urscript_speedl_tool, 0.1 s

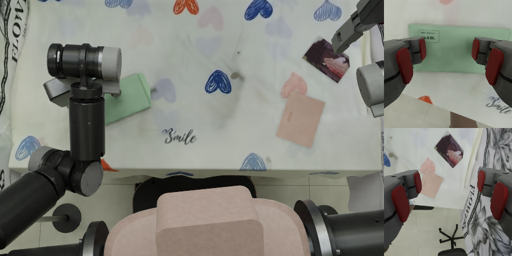R 392 904 380, 2 100 0, 99 -2 12, 106. L -261 1127 308, -5 99 10, 92 1 40, 90. Camera 1173, 0 98 19, 100 0 0

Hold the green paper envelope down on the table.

speedl(in_tool([0.000, 0.000, 0.000, 0.00, 0.00, 0.00]), a=5) # right
rq_move(0) # right
speedl(in_tool([0.001, 0.002, 0.004, 0.00, 0.00, 0.00]), a=5) # left
rq_move(40) # left
